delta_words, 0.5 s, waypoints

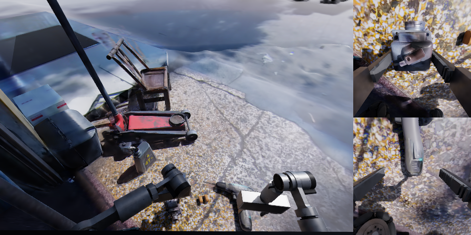R 304 808 226, 0 100 1, 99 0 -12, 86. L -39 834 280, 0 100 0, 98 0 19, 57. Base. Camera 941, -1 70 71, 100 2 0

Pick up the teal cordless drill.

R right 0 close 1 L right 5 down 10 tipaway 0 close 23 B500500500
